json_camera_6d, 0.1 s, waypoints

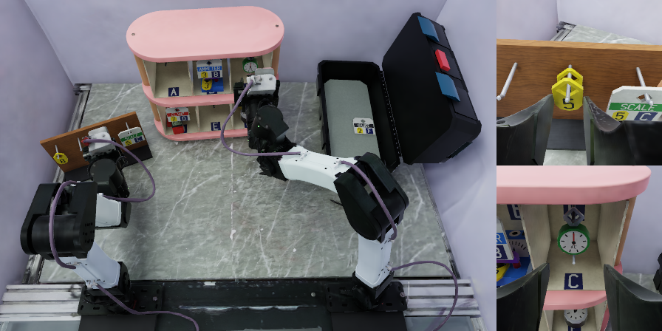R 13 -219 915, -7 -94 33, 100 -6 4, 52. L -397 -59 993, -42 -78 47, 91 -36 22, 27. Camera 961, 2 -52 -85
{"right": {"position": [0.013, -0.219, 0.915], "rotation": [0.012, -0.330, -0.944, 0.997, -0.063, 0.035], "gripper": 0.052}, "left": {"position": [-0.397, -0.059, 0.993], "rotation": [0.004, -0.520, -0.854, 0.907, -0.357, 0.222], "gripper": 0.027}}

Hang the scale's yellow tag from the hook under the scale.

{"right": {"position": [0.013, -0.218, 0.915], "rotation": [0.017, -0.331, -0.943, 0.997, -0.069, 0.042], "gripper": 0.053}, "left": {"position": [-0.391, -0.046, 0.987], "rotation": [0.010, -0.523, -0.852, 0.907, -0.355, 0.228], "gripper": 0.000}}
